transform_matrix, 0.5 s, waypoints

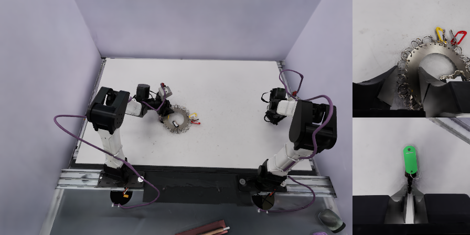R 320 -434 18, 29 -56 -78, -88 -48 1, 9. L 375 104 34, 37 -83 -42, -89 -44 9, 43. Camera -186 41 880, 51 3 -86, 3 -100 -2
right matrix: 0.376 -0.879 0.293 0.320 -0.680 -0.476 -0.558 -0.434 0.630 0.011 -0.777 0.018; gripper: 0.009
left matrix: 0.255 -0.894 0.369 0.375 -0.339 -0.440 -0.832 0.104 0.905 0.087 -0.415 0.034; gripper: 0.043

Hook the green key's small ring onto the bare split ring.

right matrix: 0.393 -0.874 0.285 0.318 -0.692 -0.485 -0.535 -0.430 0.606 0.013 -0.795 0.014; gripper: 0.002
left matrix: 0.263 -0.889 0.374 0.375 -0.350 -0.449 -0.822 0.105 0.899 0.085 -0.429 0.031; gripper: 0.032
